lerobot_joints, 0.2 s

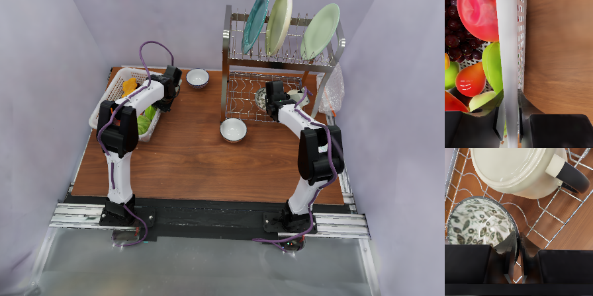R joints 13 104 71 -20 32 72, 463 -264 108, 62 -40 -68, -77 -44 -45, 6. L joints -17 123 100 -47 -27 4, 463 249 78, 42 36 -84, -17 -87 -46, 12. Camera -158 -35 916, 46 0 -89, 3 -100 2
{"right_j1.pos": 12.6, "right_j2.pos": 103.5, "right_j3.pos": 71.3, "right_j4.pos": -19.6, "right_j5.pos": 31.6, "right_j6.pos": 71.9, "right_grip.pos": 7, "left_j1.pos": -16.7, "left_j2.pos": 123.4, "left_j3.pos": 100.0, "left_j4.pos": -46.7, "left_j5.pos": -27.5, "left_j6.pos": 4.5, "left_grip.pos": 14}

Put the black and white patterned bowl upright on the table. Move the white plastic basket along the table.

{"right_j1.pos": 12.6, "right_j2.pos": 103.5, "right_j3.pos": 71.5, "right_j4.pos": -19.2, "right_j5.pos": 31.6, "right_j6.pos": 71.8, "right_grip.pos": 0, "left_j1.pos": -16.7, "left_j2.pos": 123.4, "left_j3.pos": 100.0, "left_j4.pos": -46.8, "left_j5.pos": -27.4, "left_j6.pos": 4.4, "left_grip.pos": 0}
